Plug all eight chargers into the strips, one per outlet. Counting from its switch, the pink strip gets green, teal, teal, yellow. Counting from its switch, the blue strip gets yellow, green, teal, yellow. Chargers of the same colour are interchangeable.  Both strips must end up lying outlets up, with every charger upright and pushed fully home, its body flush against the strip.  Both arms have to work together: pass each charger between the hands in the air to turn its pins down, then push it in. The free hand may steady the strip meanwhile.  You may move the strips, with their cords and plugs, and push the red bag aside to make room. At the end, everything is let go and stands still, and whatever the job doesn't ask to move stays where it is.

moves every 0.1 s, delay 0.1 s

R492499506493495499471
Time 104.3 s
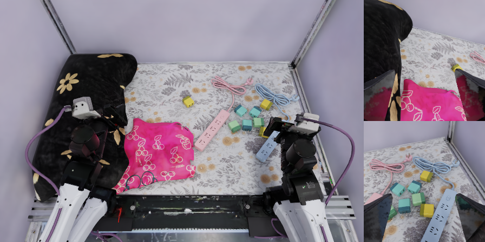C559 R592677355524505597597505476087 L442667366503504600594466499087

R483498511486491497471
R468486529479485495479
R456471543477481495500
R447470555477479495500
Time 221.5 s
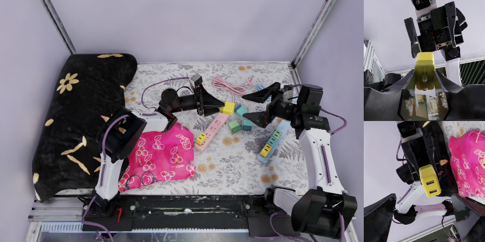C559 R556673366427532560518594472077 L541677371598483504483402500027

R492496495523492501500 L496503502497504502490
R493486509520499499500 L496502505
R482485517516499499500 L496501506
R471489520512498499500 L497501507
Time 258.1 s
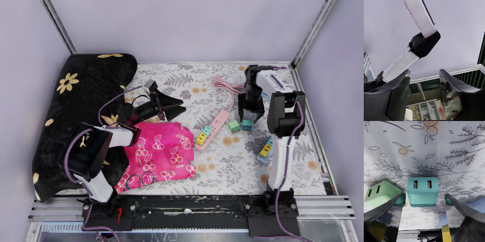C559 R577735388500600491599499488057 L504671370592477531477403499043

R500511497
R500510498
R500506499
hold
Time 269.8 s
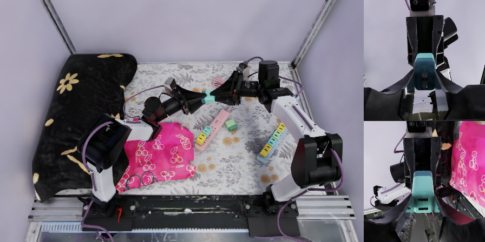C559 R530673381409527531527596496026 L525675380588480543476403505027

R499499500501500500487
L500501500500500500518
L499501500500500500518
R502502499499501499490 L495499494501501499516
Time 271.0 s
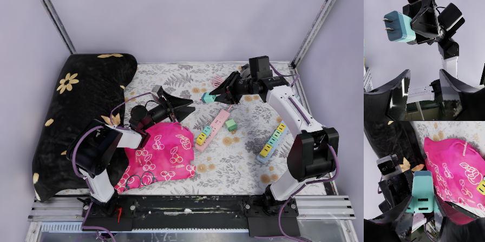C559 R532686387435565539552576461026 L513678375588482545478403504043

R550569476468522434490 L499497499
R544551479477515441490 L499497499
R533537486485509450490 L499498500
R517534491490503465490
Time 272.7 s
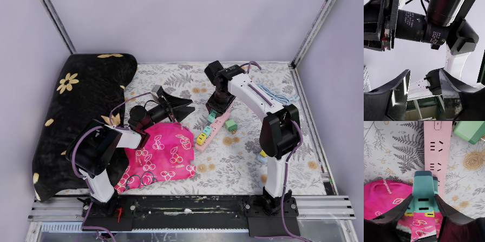C559 R537712383505598520579508439026 L512677374588480543476403505043

R504503496
R502503497
R501501498
hold
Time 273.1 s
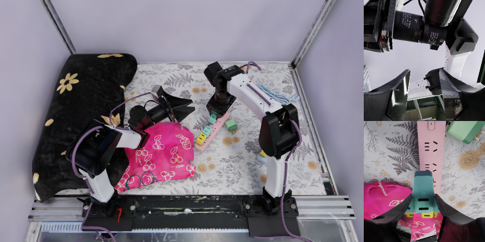C559 R538712382507598518578506438026 L512677374588480543476403505043

hold
hold
hold
hold
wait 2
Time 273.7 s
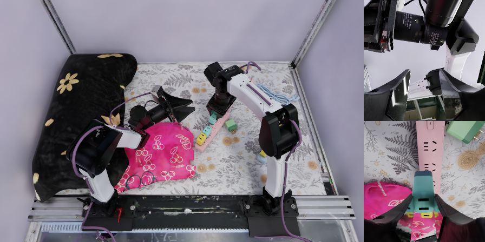C559 R538713382507598517578505438026 L512677374588481544476403505043

R498503501
R497506501
R496513500499499500490
R496519499498498499490
R495519500498498499490
R494516500499498499490
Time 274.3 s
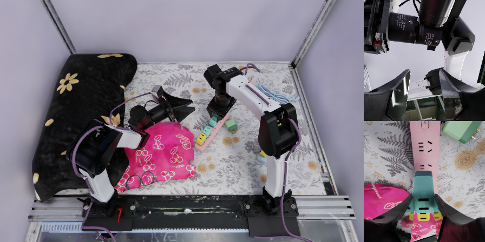C559 R539716381509599514578502438026 L512677374588481544476403505043

R493509502
R493503503
R494501505
R495500504
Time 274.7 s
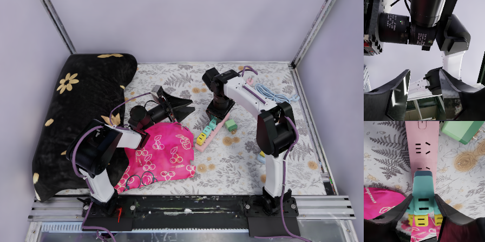C559 R538719380510599512579499439026 L512677374588481544476403505043

R495501504
R495501504
R496500504
R497500503
R499500501
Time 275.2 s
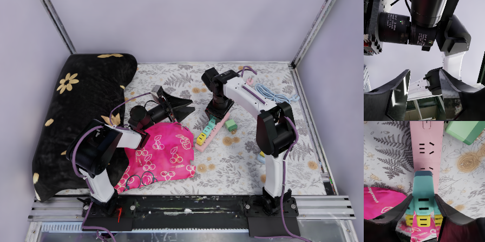C559 R537719381509599514579501439026 L512677374588481544476403505043

R499500501
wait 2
R501502500499500500490
R501505499
R501507499498500499490
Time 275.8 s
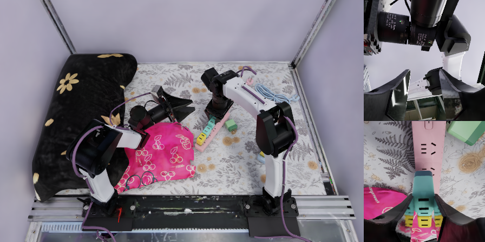C559 R537720381509599514579501439026 L512677374588481544476403505043

R501509499497500499490
R501509498497500499490
R501508498497500499490
R501508499
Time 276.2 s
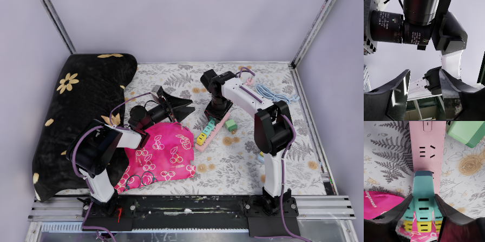C559 R537723381511599512579499439026 L512677374588481544476403505043

R501509499
R504516495497500499490
R507523490494500497490
R509528487492500495490
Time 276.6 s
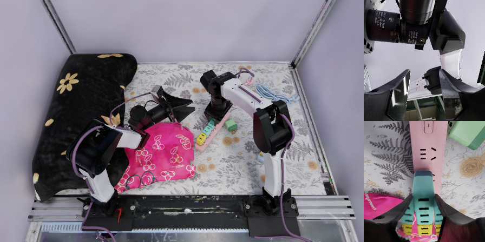C559 R537724381511599512579499439026 L512677374588481544476403505043

R511533484490500494490
R513533482489500493490
R515538479487500492490
R515538479487500492490
R515537479487500492490
R515537479488500492490
R514537479488500492490
R514537480488500492490
R514536481488500492490
R514536481488500492490
R514537480488500492490
R507517490493500495518
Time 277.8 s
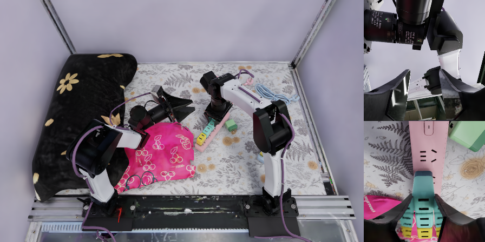C559 R537725381511599512579499439026 L512677374588481544476403505043

R500498500499500499518
R503495495497500498516
R504483492497500498500
R506467494497490499515
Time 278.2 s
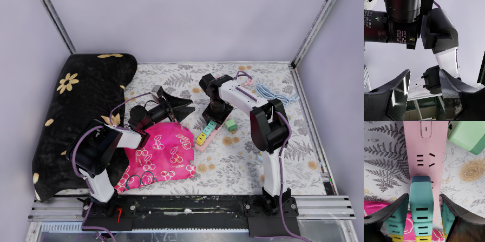C559 R537728380513599508579495439043 L512677374588481544476403505043

R508455496497480500515
R518457503498462501510
R528465506497449502500
R542479504495439501500
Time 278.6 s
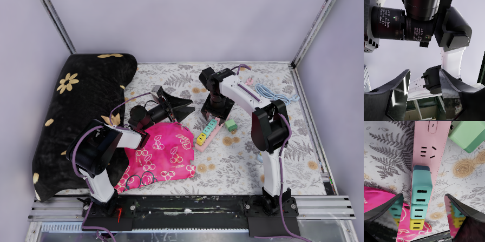C559 R538721381512599510590494456058 L512677374588481544476403505043

R550484506495435501500
R549489509498437503500
R545494509499440504500
R533503509501455506500
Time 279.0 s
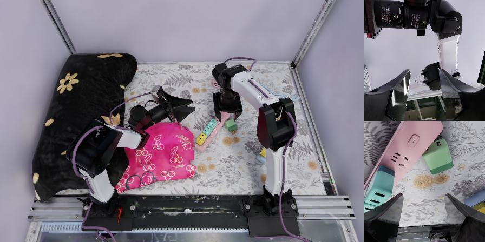C559 R553721383508600506599492509058 L512677374588481544476403505043

R523509509502468507500
R512509505502481507500
R506505502502489507500
R501498503503494506500
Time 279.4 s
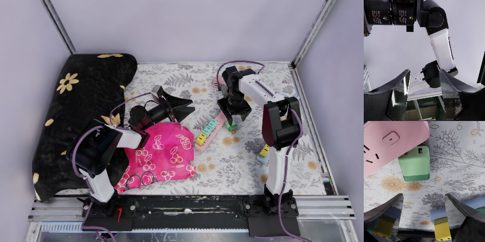C559 R562727383504600503592495538058 L512677374588481544476403505043

R500495502503496505500
R499492503503498505500
R499491502503499505500
R499490501502499504500
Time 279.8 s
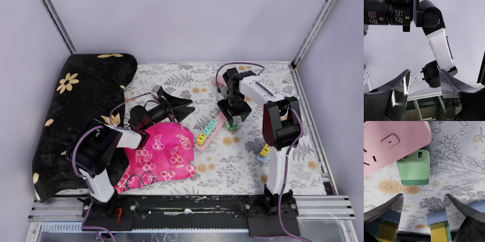C559 R562729383503600503591496542058 L512677374588481544476403505043

R500490501502500504500
R500490501502500504500
R500489501502500504500
R500490501502500504500
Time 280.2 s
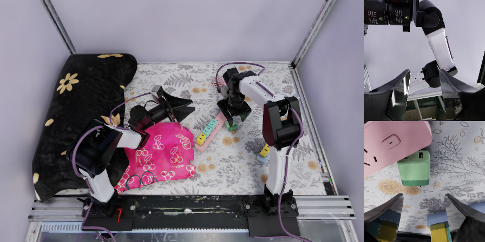C559 R562729383502600503591497542058 L512677374588481544476403505043

R500490501502500503500
R499493500
R499498499
hold
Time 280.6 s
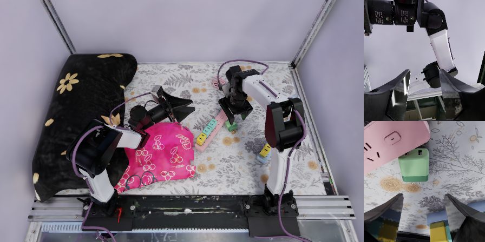C559 R562726384499600506591499541058 L512677374588481544476403505043

R500502498
R500502499
R497504502502500501500
R493505505504501502500
R488508506506501503500
R483507508509501505500
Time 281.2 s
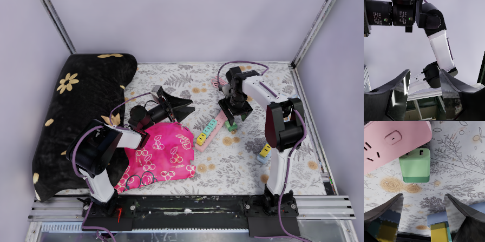C559 R562728383498600506591499542058 L512677374588481544476403505043

R484510509509500505500
R485513509509500504500
R489517511507501503500
R493520511505501502500
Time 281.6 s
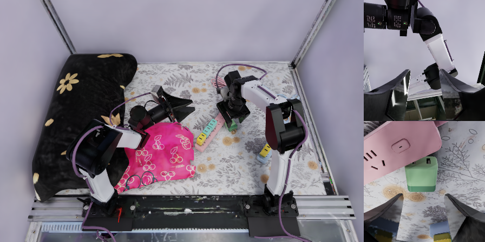C559 R560732383495599510590500543058 L512677374588481544476403505043

R495517510504501502500
R496516509502501501500
R497514506
R497512505
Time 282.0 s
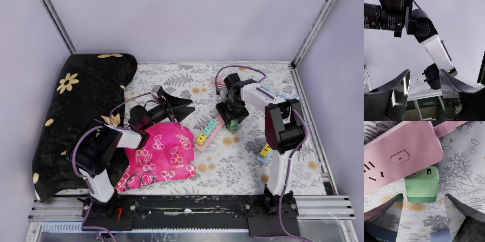C559 R559734384494599513590500543058 L512677374588481544476403505043

R497512503
R498512502
R498512502
R498512502
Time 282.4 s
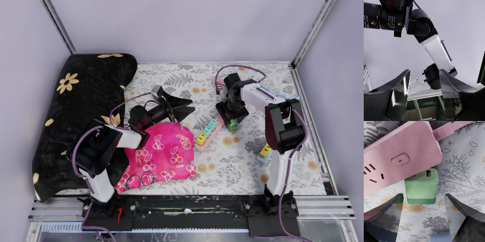C559 R559735385494599514590499543058 L512677374588481544476403505043

R498511501
R499508501
R499503501
hold
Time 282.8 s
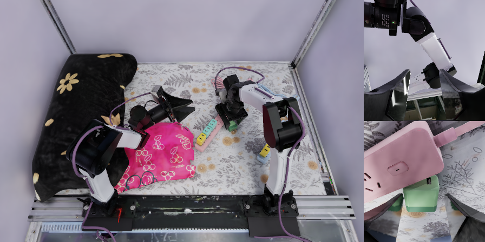C559 R559738385494599512591500542058 L512677374588481544476403505043

hold
hold
hold
R499499500500500500469 L501504520507481504526
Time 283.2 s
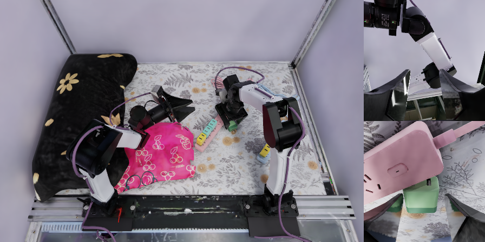C559 R559738385494599513591500542058 L512677374588481544476403505044

R500499500500500500469 L502508539515462509526
R500498499500500500477 L512520542519448519519
R500498499500500500487 L521532535519442528500
R501492493497501499487 L523542518516444536500
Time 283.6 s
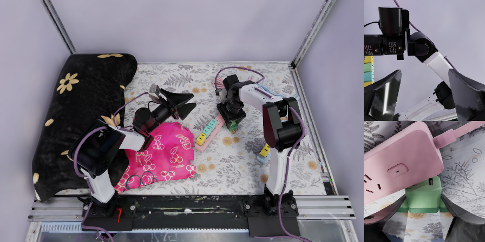C559 R559738385494599513591500542041 L515679381574479564484402486069

R503486487494501499487 L516548508513446542500
R496468492496513502490 L513542507508458537500
R487450500499524506490 L515532509505471530500
R474437512504541512490 L508518517502481519500
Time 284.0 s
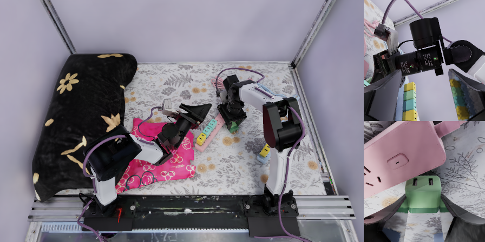C559 R559736383495599509593501537041 L527690379550488586523406473069

R466432516505553517490 L501511520501486512500
R461429516504561521490 L498509513500491508500
R459427516503565524490 L498509507499495506500
R461424516501565526490 L498509503498497505500
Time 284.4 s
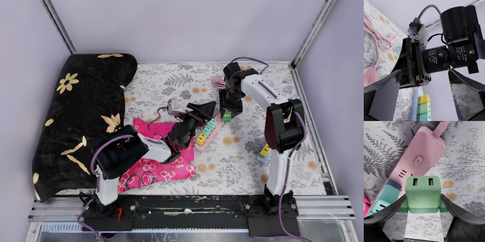C559 R550721389488598517599514491041 L529691383541489591535410473069

R463422516500564528490 L499508502498498504500
R470427513502551525490 L499507502498498504500
R475433510505540521490 L499507501499498504500
R479452490504524514490 L500506501499499503500
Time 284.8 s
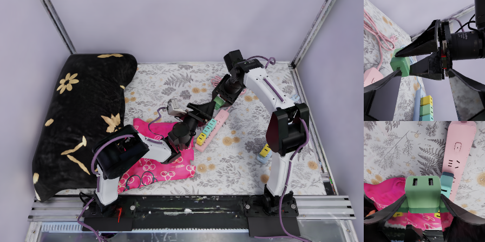C559 R539705395480594528574533442041 L529692384540490591537410474069

R481466473504514509490 L500504500
R485477469503506505490 L501502500
R491485473503503502490
R496486488504502502490 L501500500500500500485
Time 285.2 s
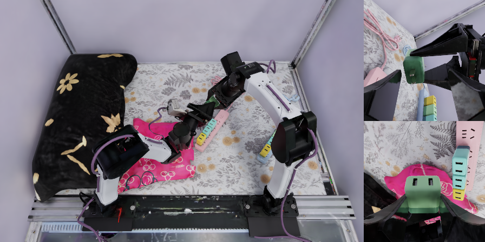C559 R533698388476592531563539432041 L528693384539492592539411475069

R500490494504502501490 L501500499500500500485
R501489498504501501490 L500500499500500500489
R501487500505501501490
R501486501505500501490
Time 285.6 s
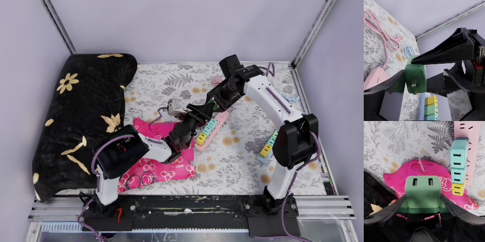C559 R532699385476592530561538431041 L528694384539492592540411476055

R501486501505500501490 L500498499
R501486501505500501490 L500498499
R501486501506500500490
R501487501505500500490
R501490501504500500490
R502496501
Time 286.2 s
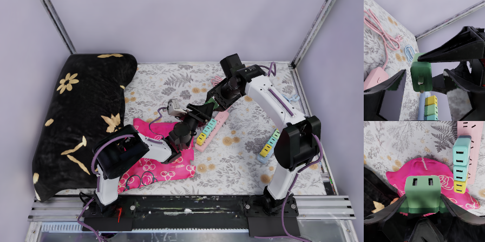C559 R532695385475591533561542433041 L528694384539492592540411476055

R502501502
R501503502
R501503501
R501502501
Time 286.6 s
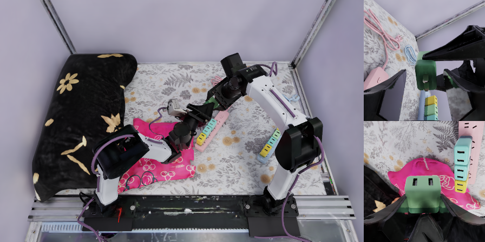C559 R532695385475591534561542433041 L528694384539492592540411476055

R500502501
R500502500
R500502500
R500502500
R500502500
R500502500
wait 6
L500499500500500500460
L500500500500500500460
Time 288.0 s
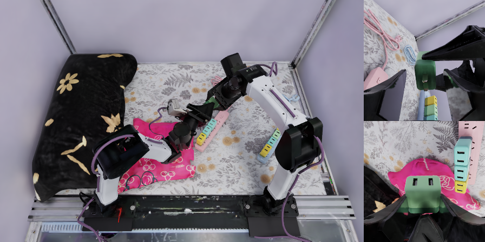C559 R532695385475591534561542433041 L528694384539492592539411476049

L500500500500500500469
L500501501500500500486
R500501500500500500519 L500500501500500500486
R500501500500500500519 L500500501500500500486
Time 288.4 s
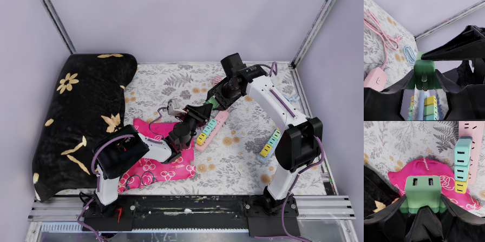C559 R532695385475591534561542433042 L528693384539492592539411476027

R501501500500500500516
hold
R502498492497499500500 L502499496500502499490
R503494484494497500500 L504498493500504497490
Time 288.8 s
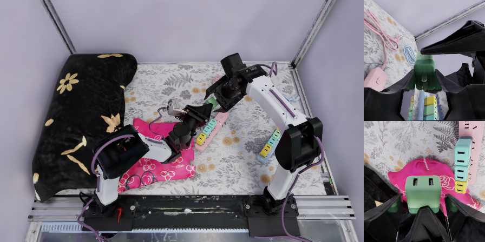C559 R532695385475591534561542433058 L528693384539492592539411476027

R503471478495493507520 L517492484497518490490
R502447474497488514520 L527485477495531483490
R505419480506484525514 L531469479491545475490
R509401484514481532500 L528455484489553469490
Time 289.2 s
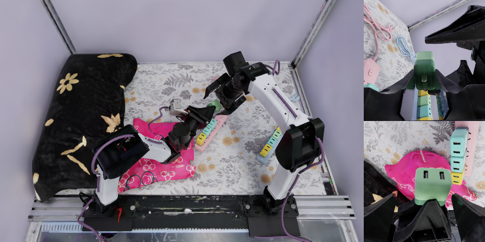C559 R533691382470591529562542433077 L532693381551492586530408474027

R513397486525475539500 L516449485484560470490
R514399485533470543500 L508444479482565472490
R517423487539470540500 L492455479482561481490
R519444492544472537500 L480468483482555489490
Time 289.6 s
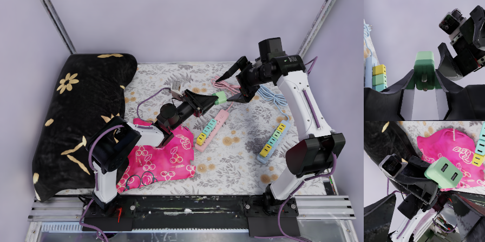C559 R541667383439569538551572452078 L534678383580481556491402480027

R508476489540474531500 L479483490487539495490
R498490487538475527500 L483492497491525498490
R490498482530479519500 L493500495494515500490
R489499479522483514500 L499503495496510500490
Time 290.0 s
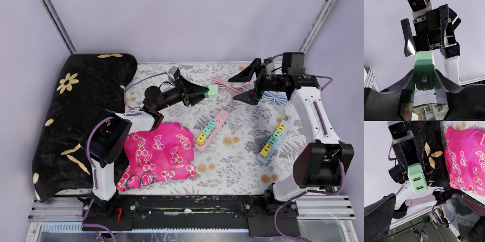C559 R546669381415536540531593481078 L526670383593478528479402497027

R489487490519490509500 L502503497497507500490
R487480499517495506500 L503502499498504499490
R476480504513496504500 L503502501498503499490
R464485504509495504500 L502502503
